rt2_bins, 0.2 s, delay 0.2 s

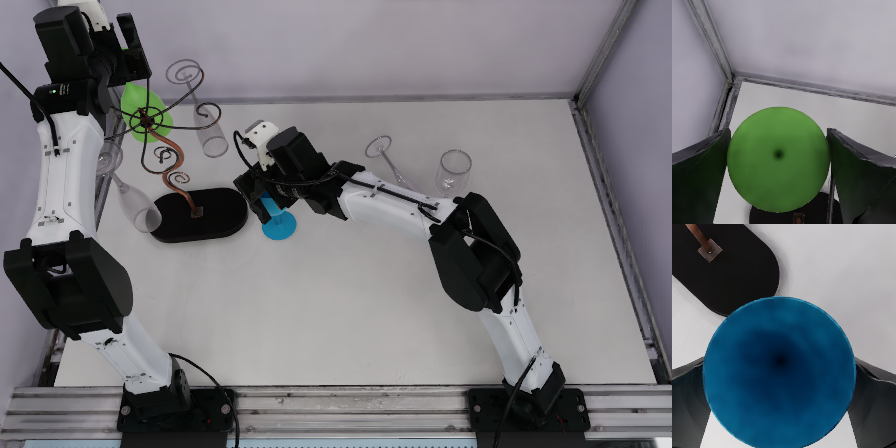R 391 151 135, 54 62 -57, 76 -65 1, 89. L 508 393 361, 93 15 -33, 17 -98 3, 74. Camera -184 2 958, 51 2 -86, 0 -100 -3

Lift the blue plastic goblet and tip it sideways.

0 128 128 128 128 128 128 0 128 128 128 128 128 128 75
